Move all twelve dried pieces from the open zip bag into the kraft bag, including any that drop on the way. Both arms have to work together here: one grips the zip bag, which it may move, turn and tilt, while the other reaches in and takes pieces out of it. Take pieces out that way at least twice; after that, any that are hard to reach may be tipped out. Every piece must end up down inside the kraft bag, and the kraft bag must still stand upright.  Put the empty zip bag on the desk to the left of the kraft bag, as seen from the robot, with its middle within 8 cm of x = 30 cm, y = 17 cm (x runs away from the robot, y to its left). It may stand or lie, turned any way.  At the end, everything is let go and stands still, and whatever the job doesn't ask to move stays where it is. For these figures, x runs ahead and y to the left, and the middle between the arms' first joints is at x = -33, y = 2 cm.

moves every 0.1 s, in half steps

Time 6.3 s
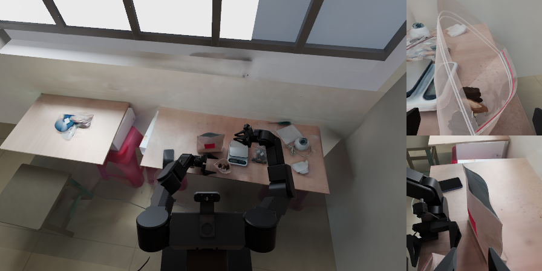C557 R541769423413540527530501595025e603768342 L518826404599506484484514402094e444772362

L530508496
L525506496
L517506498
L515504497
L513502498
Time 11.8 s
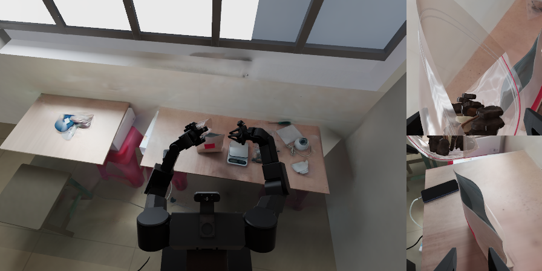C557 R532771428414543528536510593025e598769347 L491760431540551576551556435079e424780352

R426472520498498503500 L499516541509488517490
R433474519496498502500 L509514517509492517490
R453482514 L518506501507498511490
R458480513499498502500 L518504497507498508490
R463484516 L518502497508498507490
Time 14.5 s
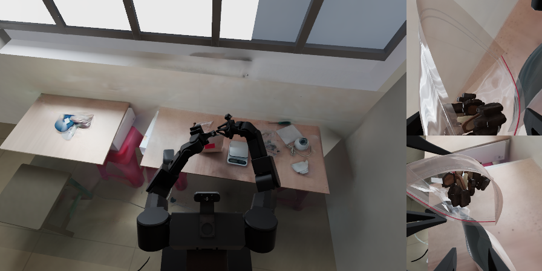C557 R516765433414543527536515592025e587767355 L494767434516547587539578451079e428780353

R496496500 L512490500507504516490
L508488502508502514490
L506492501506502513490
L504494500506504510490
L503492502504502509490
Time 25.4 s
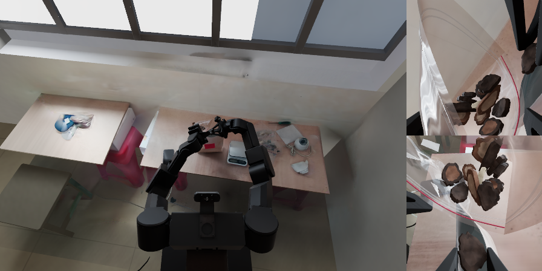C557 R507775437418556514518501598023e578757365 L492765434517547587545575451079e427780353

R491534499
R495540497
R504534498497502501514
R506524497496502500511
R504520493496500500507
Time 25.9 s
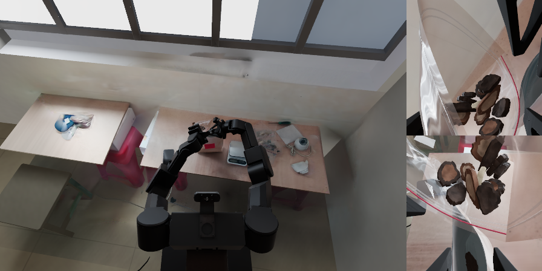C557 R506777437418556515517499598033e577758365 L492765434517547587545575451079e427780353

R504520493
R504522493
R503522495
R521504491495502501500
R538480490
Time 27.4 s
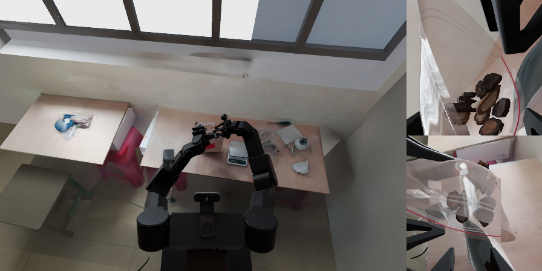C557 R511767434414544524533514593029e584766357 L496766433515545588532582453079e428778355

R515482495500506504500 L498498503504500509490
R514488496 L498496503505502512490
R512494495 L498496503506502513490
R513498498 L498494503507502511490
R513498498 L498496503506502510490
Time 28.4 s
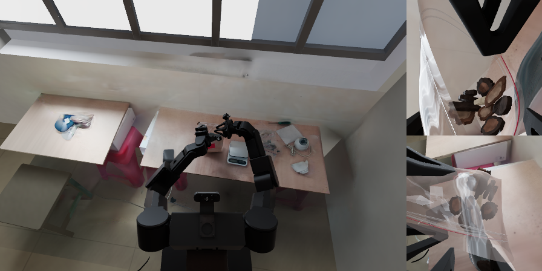C557 R513765433414543526535515592029e585767356 L498766432513542590521588456079e428776356

L488496505
L491498504
L496500502
hold
hold
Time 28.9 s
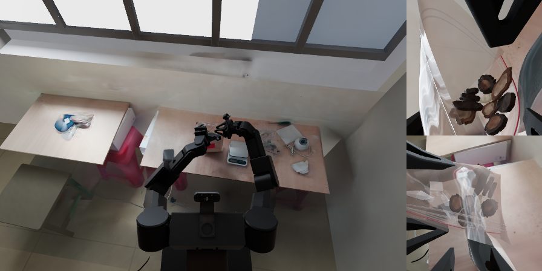C557 R513765433414543526536515592029e585767356 L497766433512541590520588457079e427776357

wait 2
L500500500499500497490
L500500500497498494490
L498502499494496487490
L498504499490494481490
R492502498508504491500 L487504502489494475490
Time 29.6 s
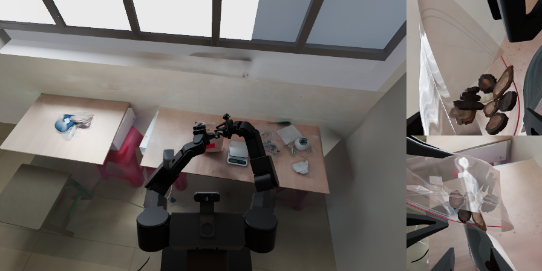C557 R513765434414544527536514592029e585767356 L495764434513542590528585456079e427776356

R483506497515506481500 L486510501487496471490
R473506494519504479495 L478512501487494471490
R472504496517502482495 L478508501489494475490
R472506493512500486500 L481508501490496481490
R474510497506500494500 L491508499493498489490
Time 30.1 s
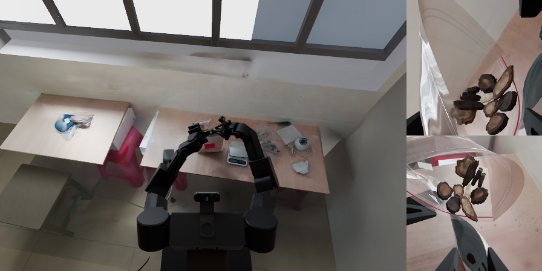C557 R512767434423551538542497591024e585769355 L492764434518546587544576451079e426779353

R475510499 L497510498496498495490
R473512503 L499510497
R470514504 L499510497
R474512501 L499512497
R481510501 L499510497
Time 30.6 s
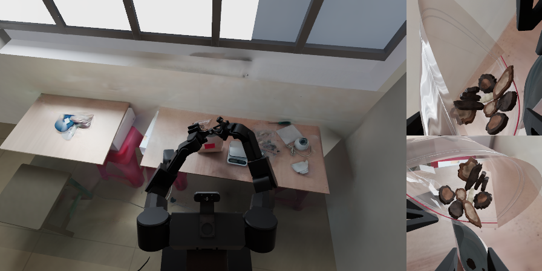C557 R509767434422550538542496591024e584770355 L491764434518546587544575451079e426779353

R486510501 L499510497
R486510501 L501504498
R486510501
R486508501
R488506500
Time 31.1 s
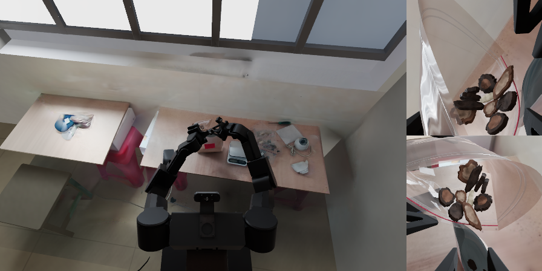C557 R508768434423551538542496591024e583770355 L491765434518547587545574451079e426780353

R495502501
hold
hold
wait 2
R483506509501500498500
R467512518504500498500
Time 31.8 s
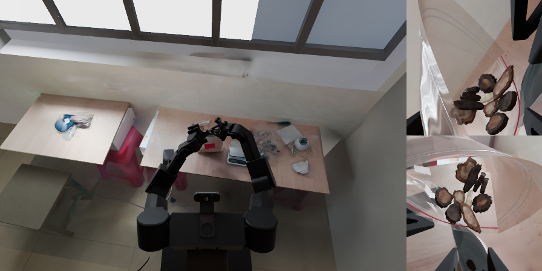C557 R506771435423552538542496591024e582770356 L491765434518547586545574450079e426780353

R455518518
R461508519504498500500
R478498518
R493492512
R498490508 L504500498
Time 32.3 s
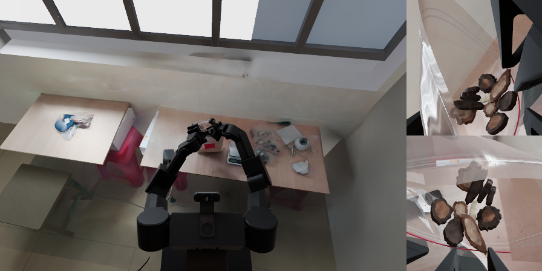C557 R500774437423551538541494591024e577770358 L490765434517547586546574450079e426780352

R500500507 L504500498
R502506508 L504500498
R503508506
R504506505 L504496498
R502504504 L503494499
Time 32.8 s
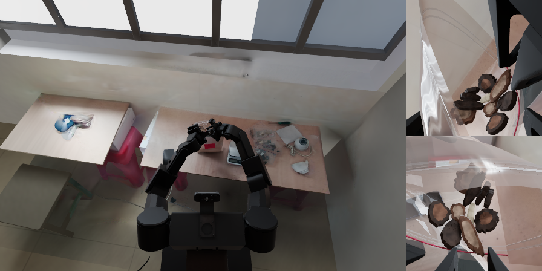C557 R500775438423551538541494591024e576770358 L490766434517548586546573450078e426781352

R497504505 L503494499
R493504508 L503494499
R491504508 L503496499
R488504509 L503496499
R485504510 L505496499
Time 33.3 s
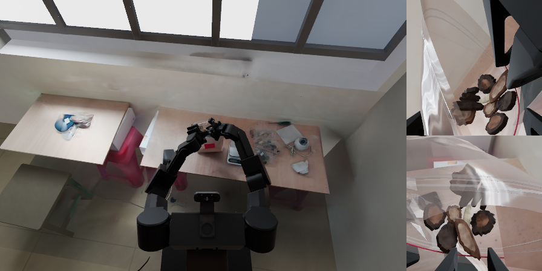C557 R499775439423550539541493591024e576769359 L490766434517548586546574450078e426781352

R484506507 L505496499
R491504504 L500494500
R496502500 L500494500
R498502499498500499495 L500494500
R498502499498500499495 L500494500
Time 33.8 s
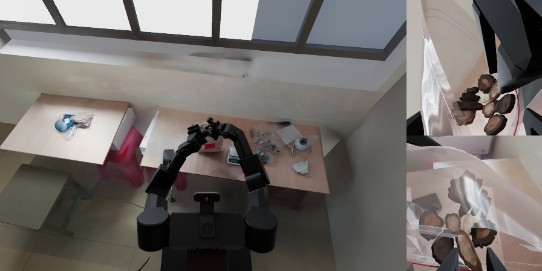C557 R497776440423551539542494591022e574769360 L491767434518548586545574450078e426781352

R498500499500500500492 L500496500
R497500498500500500492
R497500498500500500492
R497498498501500498494
R498498499501500498495
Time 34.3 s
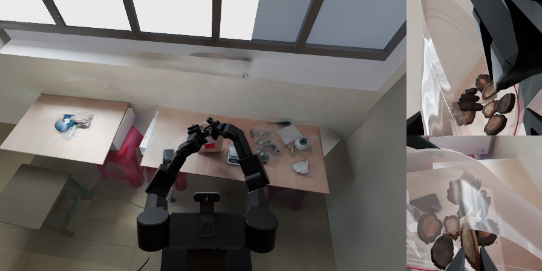C557 R497775440423551539542494591012e574769360 L491766434518548586545574450078e427781352

R500500500500500500495
R500500500500500500495
R500500500500500500506
hold
hold
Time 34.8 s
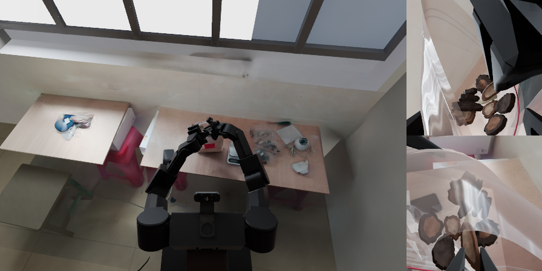C557 R496775440423551539542494591012e574769360 L491766434518548586545574450078e427781352

hold
R506488497
R511478493
R523464488
R535454488
R548454489502496504500 L497502501
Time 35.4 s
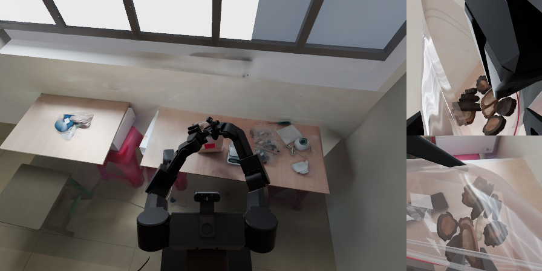C557 R497771436423552535539495592012e575769360 L491765434518547586545574450078e427780352

R558468492500494500500 L497504501
R550482501 L496504502
R533488507499492502500 L497504501
R524498507497484501500 L497504501
R530508520494488499500 L497504501
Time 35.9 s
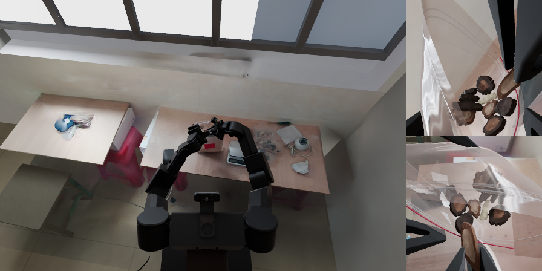C557 R503770434420554525527496596012e579765360 L491765434518547586545574450078e427780352

R526506515495496501500 L499504502
R524504514495498501500 L499504502
R518502508497494501500
R520504514497494501500
R518502513497492501500
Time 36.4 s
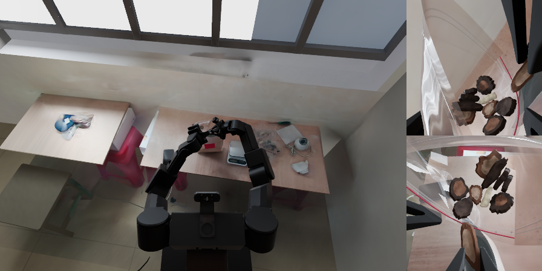C557 R505774435419556518520499598012e579761363 L491765434518547586545574450078e427780352

R517504514496494500500
R515498513
R506490510
R500488504
R498486503
R498486503
R498486503
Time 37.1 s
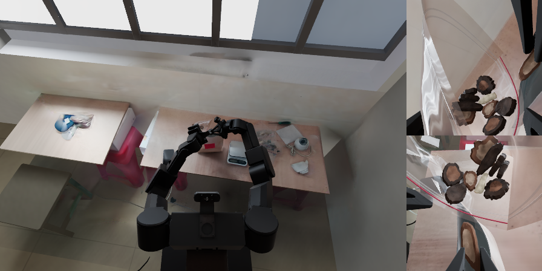C557 R508776436419557514518501598012e578758365 L491765434518547586545574450078e427780352

R498486503
R501490503
R502496501
hold
hold
R506512501
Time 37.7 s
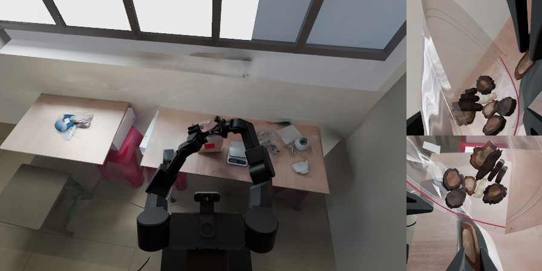C557 R507774436418556514518501598012e578757365 L491765434518547586546574450078e427780352

R511524504
R515540506
R510542503
R503530499498500499514
R499516497498500499511
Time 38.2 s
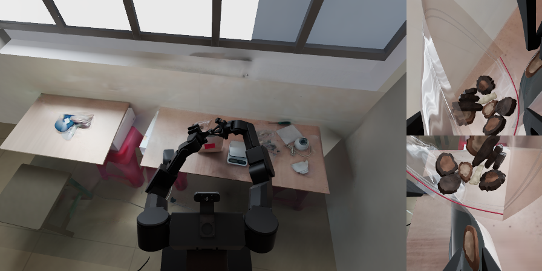C557 R509779437418555515517500598019e578757365 L491766434518547586546574450078e427780352

R501512498498500499507
R502510497
R501512498
R501510498
R526496492499502502500
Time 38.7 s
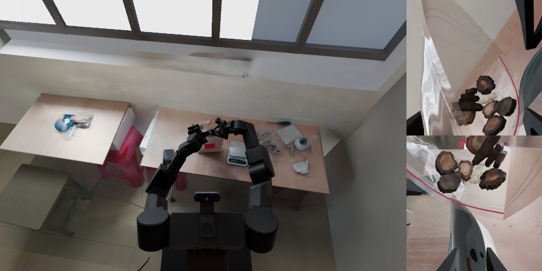C557 R509779437418555514517500599022e579758364 L491766434518547586546574450078e427780352

R553480484500504504500
R546486488
R566500485505510507500
R568506475504512516500
R571514465505510519500e564544438
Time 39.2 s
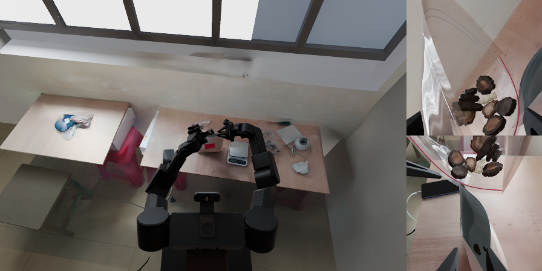C557 R517776434414548518521501598022e586763359 L491766434518547586546574450078e427780352

R580514470504514516500 L501502503501510498490
R574504471507514516500 L503504506501518498490
R564500470506510517500 L492506509500518500490
R545506478504506509500 L479502513501508503490
R525502489 L482500515502514504490
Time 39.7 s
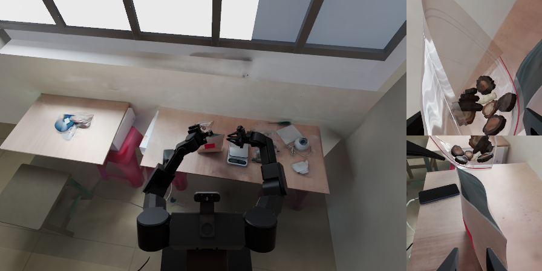C557 R532779428410534528531502595022e596771346 L494767434532546583539573444078e423779352

R510496494 L496500514502526501490
R507500495 L484504521502526501490
R509502496 L483508522502526504490
R509502496 L487512518501526505490
R509502496 L490508517501526503490
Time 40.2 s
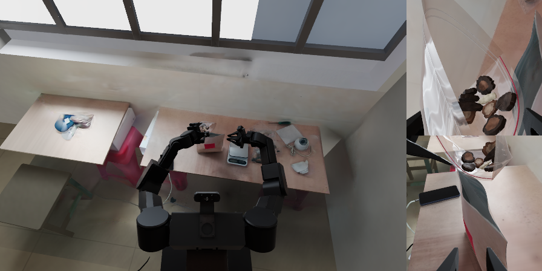C557 R532778428410533528530501595022e596771346 L496768437554544572524574437078e416772355

R509502496 L487506518501524503490
R508504498 L484508521501522505490
R503504499 L485508519501520505490
L485506519501520505490
Re507492500 L485506519504520505490
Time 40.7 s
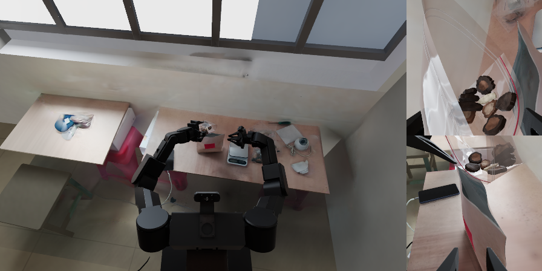C557 R533778428410533529531501595022e597771345 L497769439570542557509575434078e412764359

Re507492500 L482506520504520505490
R503504499 L481508517501520505490
R499496502 L480508519501518505490
R496494502 L482506520503518506490
R497494501 L482508520503518506490
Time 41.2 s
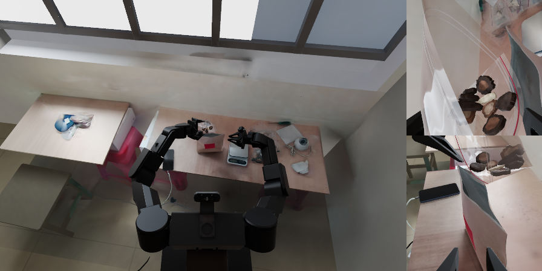C557 R533779427410534529531501595022e598770345 L498770441581541542494577436078e411755363

R497496501 L482506515501508505490
L480504514
L485502505
L486502504
L486500504
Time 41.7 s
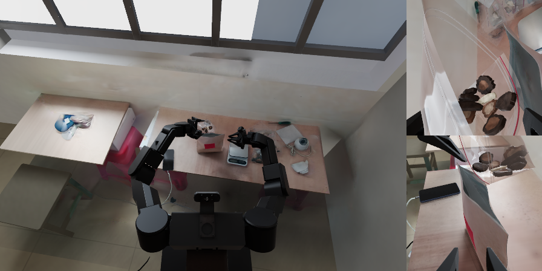C557 R533779427410534528531501595022e598770345 L497770442581542540491577437078e411752364

L486500504
L489498503
L496496502
hold
hold
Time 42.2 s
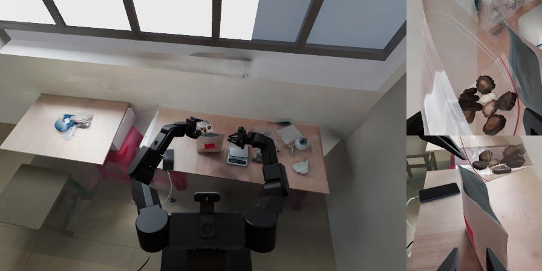C557 R533779427410534528531501595022e598770345 L495770442580543541491577437078e410751364

hold
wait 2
L504500498506502506490
L506500497512502511490
L508498493515502513490
L514492487515504513490
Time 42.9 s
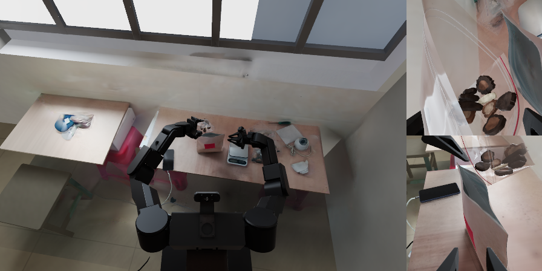C557 R533779427410534528531501595022e598770345 L495771443577546545486580442078e410751364

L512492486514504512490
L512492486515504511490
L510492487513502510490
L507492488511502509490
L509494489509504508490
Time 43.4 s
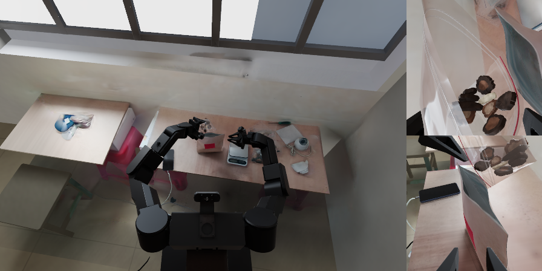C557 R533779427410534528531501595022e598770345 L497770441573548549478584450078e409750364

L508496491508502507490
L507494492509502505490
L508494491507502504490
L505496491506502506490
L505496491506502506490
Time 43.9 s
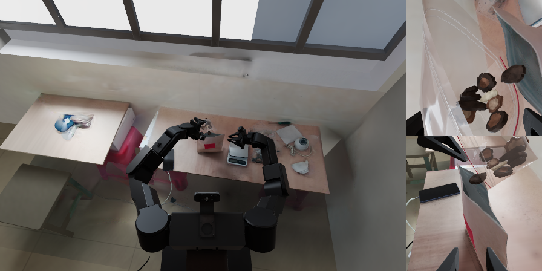C557 R533779427410534528531501595022e598770345 L498770441571549551474585455078e409750364

L505496491508502507490
L505492491509502505490
L506494490509502505490
L505494491508502507490
L507498488506504506490
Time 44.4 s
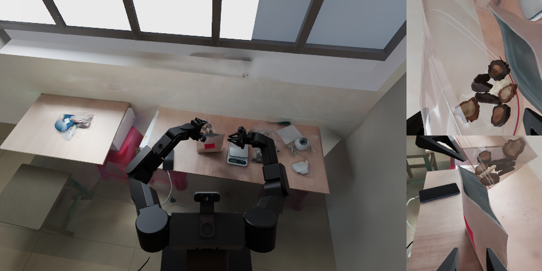C557 R533779427410534528531501595022e598770345 L498769440568549554470586459078e409749364

L508494491507502504490
L507494492509502505490
L508494491508502507490
L506496490506502506490
L506494490506502506490
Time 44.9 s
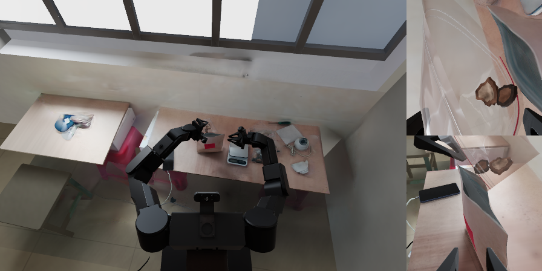C557 R533779427410534528531501595022e598770345 L499769439566549557466587464078e409749364

L505496491508502507490
L505496491508502507490
L506496490507502504490
L506496490509502505490
L506496490508502507490
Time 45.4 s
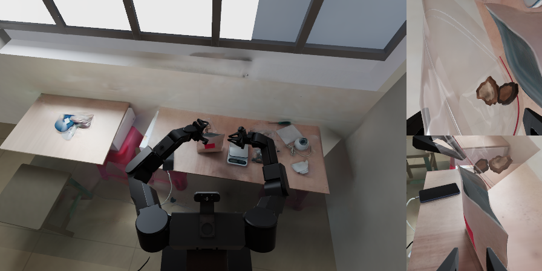C557 R533779427410534528531501595022e598770345 L499768439563549560462587469078e409749365

L509498489508504507490
L509494489509502508490
L509496489509502508490
L510494487509504508490
L509496489509502508490
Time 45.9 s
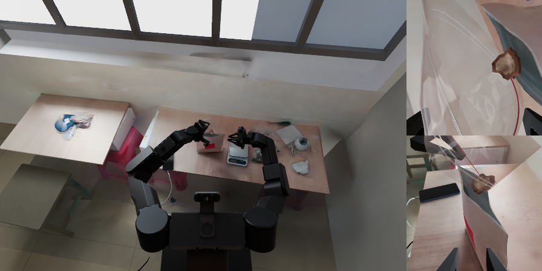C557 R533779427410534528531501595022e598770345 L500768438560549563456586475078e409748365

L509494489511502509490
L511494485512504511490
L512492484512504511490
L512492484512502511490
L511492485513502510490
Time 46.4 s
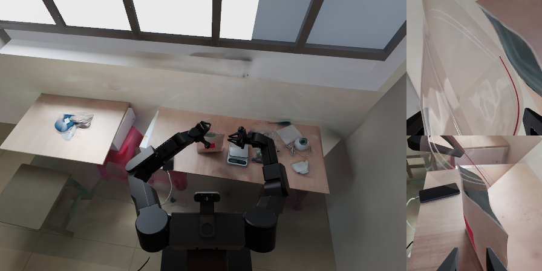C557 R533779427410534528531501595022e598770345 L501766436555548568448584483078e410746366

L516492484513504510490
L512494486508504507490
L511496488
L509496492
L508498493
L508498493
L508498493
